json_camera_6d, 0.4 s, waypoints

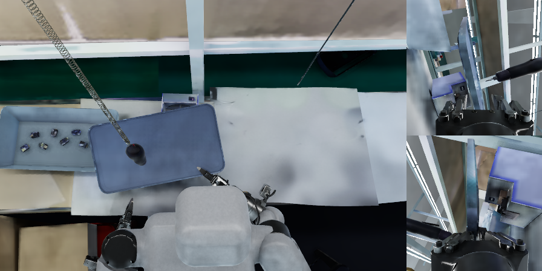R -12 111 1538, -81 -59 -4, 1 -7 100, 8. L -237 224 1526, 30 -96 -2, 16 7 -98, 45. Camera 1654, 0 -24 -97
{"right": {"position": [-0.012, 0.111, 1.538], "rotation": [0.592, -0.804, -0.060, 0.006, -0.070, 0.998], "gripper": 0.008}, "left": {"position": [-0.237, 0.224, 1.526], "rotation": [-0.942, -0.288, -0.172, 0.159, 0.068, -0.985], "gripper": 0.045}}

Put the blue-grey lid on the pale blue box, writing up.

{"right": {"position": [-0.030, 0.113, 1.539], "rotation": [0.569, -0.821, -0.050, -0.009, -0.067, 0.998], "gripper": 0.001}, "left": {"position": [-0.228, 0.222, 1.532], "rotation": [-0.955, -0.266, -0.131, 0.117, 0.069, -0.991], "gripper": 0.045}}
